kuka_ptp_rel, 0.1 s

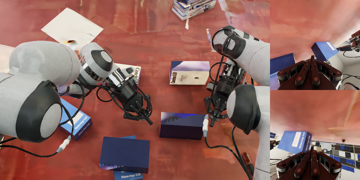R joints -10 60 -1 -67 17 60 4, 466 -315 71, -83 41 -38, -38 -91 -14, 0. L joints -20 44 0 -95 -55 101 -7, 471 -87 68, -55 -66 -51, 48 -75 46, 0. Camera -13 -47 953, 58 2 -82, 3 -100 0

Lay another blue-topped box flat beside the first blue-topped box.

R: PTP_REL {A1 0.25, A2 0.01, A3 0.19, A4 -0.29, A5 0.29, A6 0.40, A7 0.34}
L: PTP_REL {A1 -0.15, A2 0.41, A3 -0.38, A4 0.41, A5 -0.14, A6 0.51, A7 -0.34}
L: GRIP(0.1)
